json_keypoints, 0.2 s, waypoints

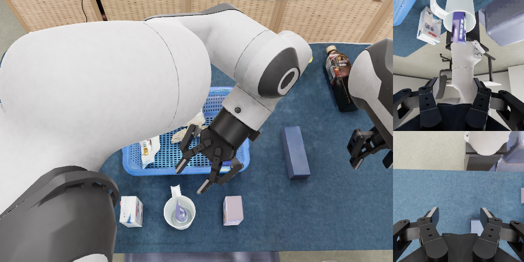R 294 -364 261, -32 0 -95, 0 100 0, 62. L 271 22 267, -60 61 -51, -71 -70 0, 52. Camera 100 18 846, 43 -1 -90, -3 -100 0
{"right": {"points": [332.3, -364.9, 374.3, 293.8, -405.5, 260.4, 294.1, -323.2, 260.7]}, "left": {"points": [343.1, -51.3, 328.4, 244.9, -3.3, 266.9, 296.1, 47.5, 267.3]}}

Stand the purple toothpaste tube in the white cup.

{"right": {"points": [331.0, -364.3, 375.0, 293.1, -405.4, 261.1, 293.2, -323.0, 261.2]}, "left": {"points": [345.8, -54.6, 327.7, 246.5, -7.1, 267.9, 297.3, 43.8, 267.1]}}
